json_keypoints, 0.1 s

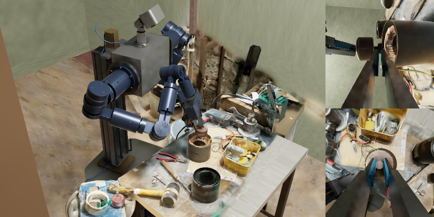R 441 -65 201, 35 12 -93, 28 -96 -2, 14. L 401 -26 132, 66 -73 -16, -10 13 -99, 5. Base. Head 5 58. Camera 950 -1453 1295, -38 73 -56, 89 46 0
{"right": {"points": [398.8, -79.9, 312.5, 436.6, -49.1, 201.6, 446.0, -81.6, 200.9]}, "left": {"points": [320.9, 61.5, 151.8, 399.3, -24.4, 119.7, 401.9, -27.6, 144.6]}, "base": [0.0, 0.0, 0.000], "head": [0.085, 1.011]}

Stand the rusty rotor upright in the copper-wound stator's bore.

{"right": {"points": [397.9, -80.3, 312.6, 437.7, -56.2, 201.5, 443.2, -75.4, 201.1]}, "left": {"points": [322.2, 60.1, 150.4, 399.8, -25.8, 117.0, 402.7, -28.9, 139.7]}, "base": [-0.3, 0.1, 0.000], "head": [0.083, 1.009]}
